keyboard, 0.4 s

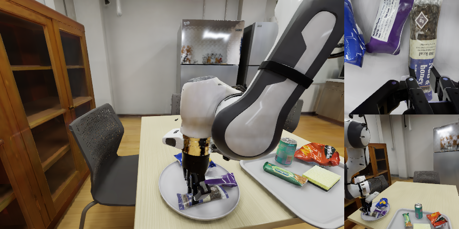R 64 372 343, 0 100 0, 31 0 -95, 24. Camera 394, 0 32 95, 100 0 0

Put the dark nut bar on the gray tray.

> x23
